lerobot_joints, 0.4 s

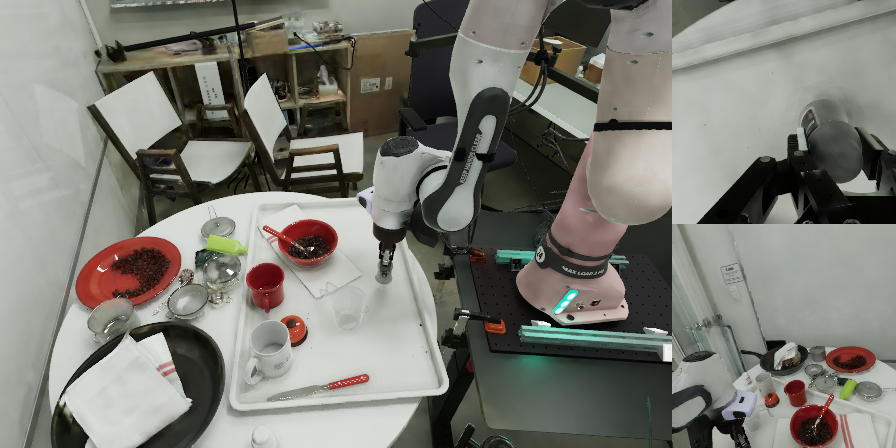R joints -21 15 9 -158 -17 172 11, 372 -56 84, 0 -1 -100, 10 99 -1, 35. Camera 444 570 778, 6 -74 -67, -100 -8 0
{"j1.pos": -20.8, "j2.pos": 14.9, "j3.pos": 8.5, "j4.pos": -158.0, "j5.pos": -17.2, "j6.pos": 171.7, "j7.pos": 10.8, "grip.pos": 43}

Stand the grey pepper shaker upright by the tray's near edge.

{"j1.pos": -30.3, "j2.pos": 18.8, "j3.pos": 9.6, "j4.pos": -153.0, "j5.pos": -16.0, "j6.pos": 170.3, "j7.pos": 0.0, "grip.pos": 0}
